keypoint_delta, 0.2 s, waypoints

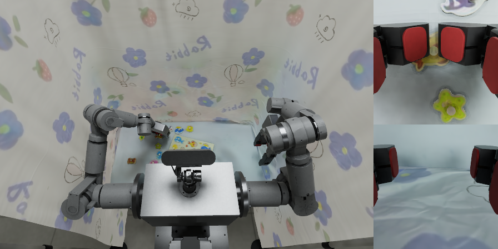R 416 1089 509, -1 100 2, -4 -2 100, 106. L -219 1234 746, 5 94 33, 92 8 -38, 2. Camera 1245, -2 83 55, 100 2 0

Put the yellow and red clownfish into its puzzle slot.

R500500500500500500500500500 L500479499497500503505500499
